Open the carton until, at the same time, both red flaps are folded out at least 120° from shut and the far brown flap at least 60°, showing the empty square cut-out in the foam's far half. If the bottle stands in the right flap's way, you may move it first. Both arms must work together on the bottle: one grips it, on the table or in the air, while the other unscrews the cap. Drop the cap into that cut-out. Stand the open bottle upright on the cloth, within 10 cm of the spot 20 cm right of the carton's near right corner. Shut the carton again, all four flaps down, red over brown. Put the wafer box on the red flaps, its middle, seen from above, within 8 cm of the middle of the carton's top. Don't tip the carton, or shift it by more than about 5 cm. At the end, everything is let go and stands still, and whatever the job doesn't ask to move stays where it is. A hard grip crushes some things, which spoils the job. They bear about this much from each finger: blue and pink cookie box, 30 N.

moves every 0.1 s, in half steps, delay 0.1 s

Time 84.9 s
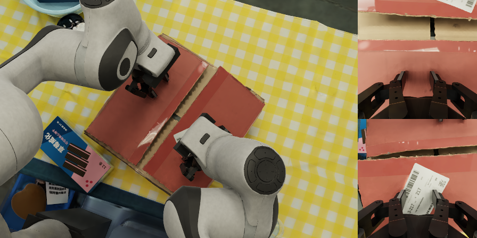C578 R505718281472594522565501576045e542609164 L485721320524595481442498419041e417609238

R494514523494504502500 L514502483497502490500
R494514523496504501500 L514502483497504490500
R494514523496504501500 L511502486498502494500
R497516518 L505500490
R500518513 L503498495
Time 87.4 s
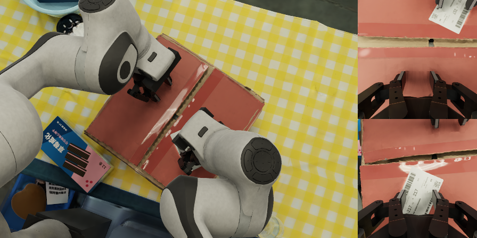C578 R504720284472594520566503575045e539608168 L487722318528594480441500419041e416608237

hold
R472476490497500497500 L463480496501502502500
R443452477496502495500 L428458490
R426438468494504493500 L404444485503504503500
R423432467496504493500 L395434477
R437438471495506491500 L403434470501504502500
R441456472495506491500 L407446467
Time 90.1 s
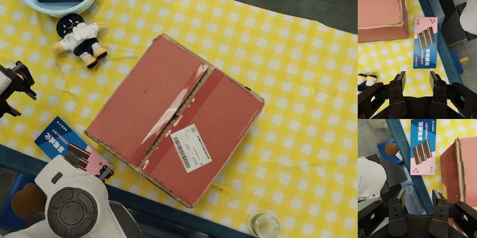C578 R447716258485598512567502575045e527607169 L408709306518597485434500424041e375615201

R484602509500502494500 L436530482501506504500
R484606509 L454552485
R483594507 L469556488
R485572505 L480574496
R485546506 L484580501
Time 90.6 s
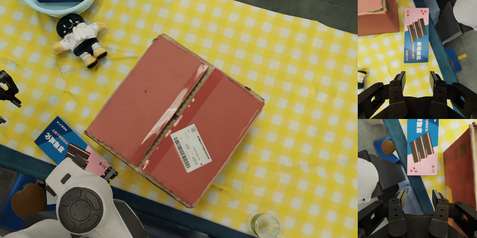C578 R447732258486598512566501575045e520606178 L399715303518597485434501425041e374617198

R485526506 L485582505502504506500
R486516508 L483564505500504506500
R486514508 L483558507498504509500
R486514508 L482550510498504509500
R485514506 L483546511498504509500
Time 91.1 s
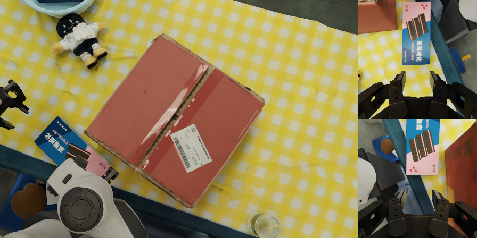C578 R447734259487598512567500575045e518607180 L399726302520597486434503425041e375616201

R487514506 L482544510498504509500
R489510505 L482538510498504509500
R493506506 L484534509498504509500
R497500505 L484532509498504509500
R501498502 L484530509498504507500
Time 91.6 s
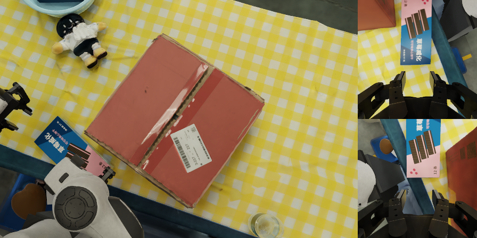C578 R445737259488599512567500574045e516607183 L399732302519597486434502425041e376614205

R504496499 L484532509498504507500
R506496498 L483526507498504507500
R506496498 L483520507500504506500
R506496498 L486514508500504506500
R506496498 L486512508500504506500
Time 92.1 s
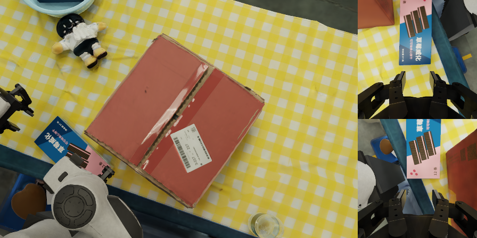C578 R444737260487599512567500574045e516607184 L398735302519597486434502425041e377613207

R506496498 L486510508500504506500
R506496498 L485510506500504506500
R506496498 L485510506498504507500
R506496498 L489508505497504505500
R506496498 L492504507
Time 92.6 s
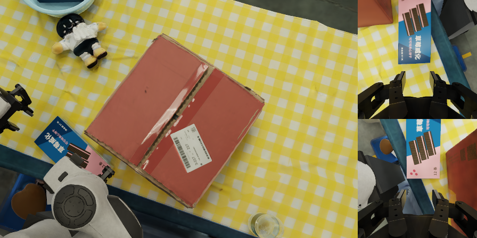C578 R444737260488599512567500574045e516607184 L398736303517598486433501426041e378613208

R505496496 L493498506
R505496496 L493494506
R505496496 L497494503
R503496497 L500496500
R503498497 L501498498
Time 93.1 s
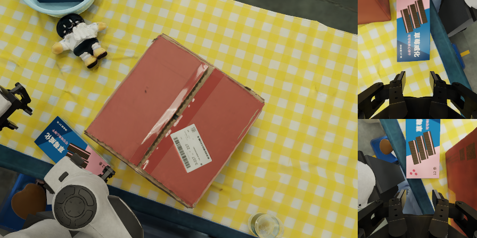C578 R445736260487599512567500574045e516607183 L396736304515598485432500426041e379612211

L501498496
L503498495
L503498495
L503498495
L501498498
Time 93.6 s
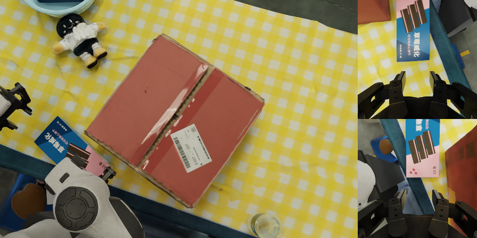C578 R445736259487598512567500574045e516607183 L396736304515598485432499427041e379612211

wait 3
R498514501 L502510499
R499526502 L502524499
R497540503 L502536499
R493550506 L502548501
R492558509 L502556501
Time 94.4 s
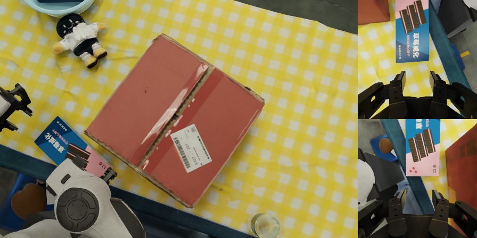C578 R446737259488599512567499574045e516607183 L396738303516597485432500427041e379612212

R488566510 L502560501
R487568512 L504562499
R487568512 L504562501501496502500
R487568512 L506560500
R487566512 L504560501
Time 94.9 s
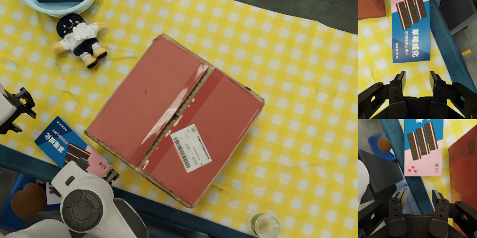C578 R446745258488599512566499575045e512608189 L396746303515598485431500427041e381611219

R487564512 L504560499
R487564512 L502560499
R487564512 L499560498
R487566512 L498560499
R485568513 L493560498501496504500
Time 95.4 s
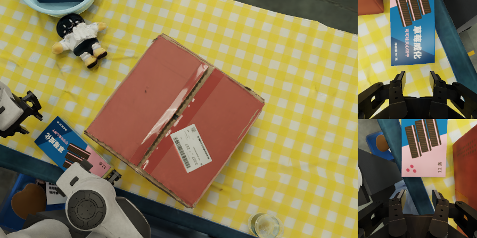C578 R446753259488599512566499575045e508610195 L398754304518597485431501427041e388609230

R485568513 L489562497500496506500
R483566511 L484560496501496510500
R481562512 L475554499501498516500
R478554511 L466548500500500521500
R478544511 L469534501499498517500
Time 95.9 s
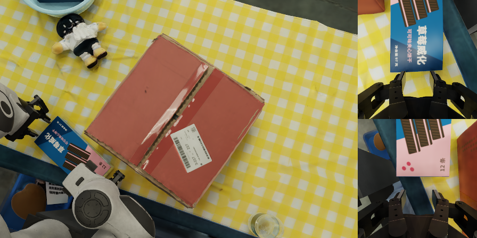C578 R447761259488599512567499575045e504613202 L400762303522597486432504427041e406609242

R478534511 L473522502499496511500
R477526513 L479514498500494506500
R475522516 L488510495501494504500
R472522519 L498510492502494501500
R470524519 L503510489502494501500
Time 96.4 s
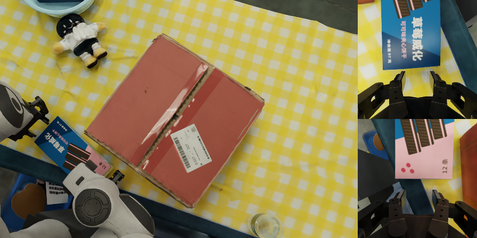C578 R446763259488599512567499575045e502614204 L398765303516597484431500428041e416611247

R469526522 L506512486502494501500
R469528522 L509512483502494501500e506500498
R474528518 L509512483502494501500
R477528513 L508510485502494501500
R482526510 L502510487502492501500
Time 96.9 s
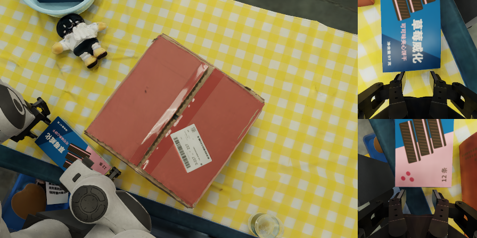C578 R444763261487598513567499575045e501615206 L399765302516597484430499428041e416611247

R483524507 L498510488502492501500
R483522507 L497510489502492501500
R483522507 L497510489502492501500
R485522506 L497508489502494501500
R488518508 L499506490
